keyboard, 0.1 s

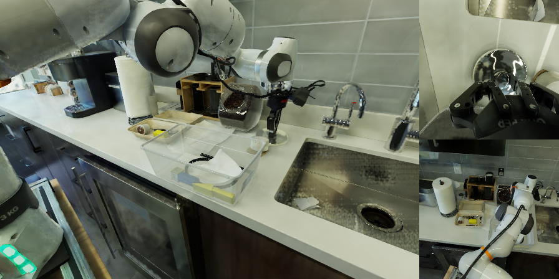R 233 378 748, -2 100 4, -50 2 -86, 38. Camera 407, -3 47 88, 100 6 0

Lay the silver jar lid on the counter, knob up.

> x38
